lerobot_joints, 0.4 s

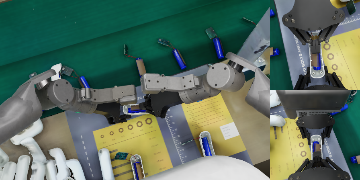R joints 6 46 -38 -101 11 19 44, 330 -76 53, 17 71 -68, 97 -22 0, 0. L joints -71 27 116 -80 -45 5 -34, 340 -33 18, -16 -62 -77, -97 24 0, 28. Camera 124 15 889, 29 -10 -95, -32 -95 0
{"right_j1.pos": 6.4, "right_j2.pos": 46.5, "right_j3.pos": -38.3, "right_j4.pos": -100.7, "right_j5.pos": 11.1, "right_j6.pos": 19.3, "right_j7.pos": 43.6, "right_grip.pos": 0, "left_j1.pos": -71.0, "left_j2.pos": 27.4, "left_j3.pos": 115.8, "left_j4.pos": -80.4, "left_j5.pos": -45.3, "left_j6.pos": 5.3, "left_j7.pos": -33.6, "left_grip.pos": 39}

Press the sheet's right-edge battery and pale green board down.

{"right_j1.pos": 6.3, "right_j2.pos": 45.8, "right_j3.pos": -38.7, "right_j4.pos": -99.3, "right_j5.pos": 10.5, "right_j6.pos": 18.0, "right_j7.pos": 43.3, "right_grip.pos": 0, "left_j1.pos": -71.0, "left_j2.pos": 27.4, "left_j3.pos": 115.8, "left_j4.pos": -80.4, "left_j5.pos": -45.3, "left_j6.pos": 5.3, "left_j7.pos": -33.6, "left_grip.pos": 0}
